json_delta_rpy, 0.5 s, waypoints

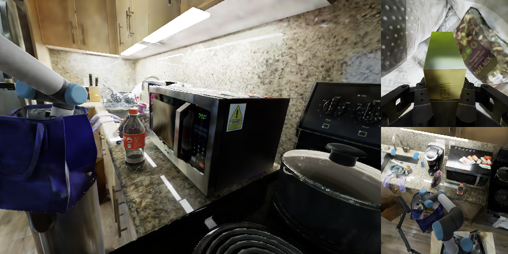R 362 416 -12, -32 2 -95, 95 1 -32, 38. Camera 315 -450 319, 71 64 -28, 68 -73 7

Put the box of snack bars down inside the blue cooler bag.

{"arm": {"position": {"x": -3.9, "y": -1.7, "z": -21.6}, "rotation": {"roll": 1.5, "pitch": 1.5, "yaw": 3.4}, "grip": 0.00}}
